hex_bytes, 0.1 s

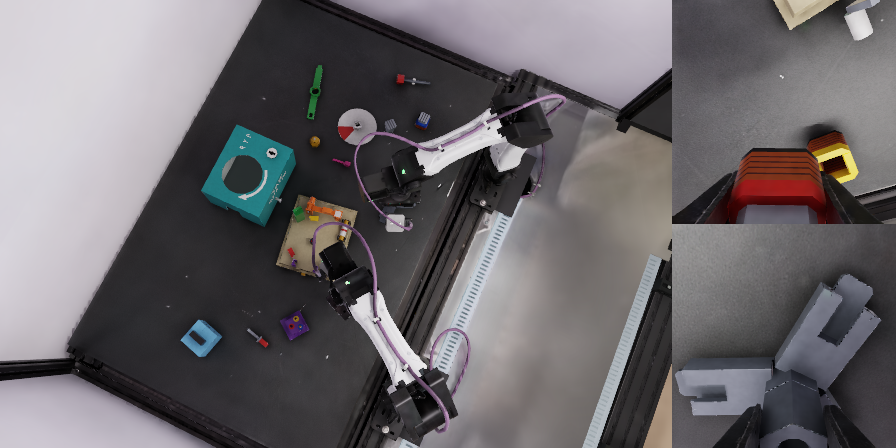R 154 1326 362, -1 100 0, -100 -1 1, 24. L 42 1267 112, 1 100 1, 74 -1 68, 32. Camera 1369, 0 98 22, 100 0 0

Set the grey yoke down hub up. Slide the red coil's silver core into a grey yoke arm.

7FD8017F7800800800FFF800800800800800800FFF
